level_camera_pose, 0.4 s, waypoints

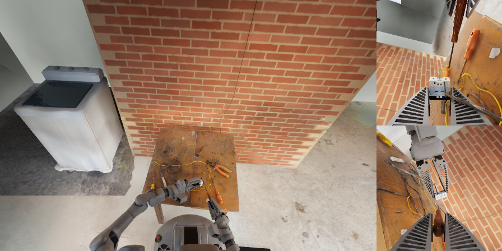R 166 1174 479, -31 10 95, 45 -86 24, 23. L 91 1173 613, 85 28 46, -14 94 -32, 39. Camera 1293, 1 71 70, 100 -2 0
R542794370469510595545414524023 L523793403585528546486594468039

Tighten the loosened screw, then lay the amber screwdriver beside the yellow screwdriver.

R540788368465517592510403522013 L522792405584529547485594469029
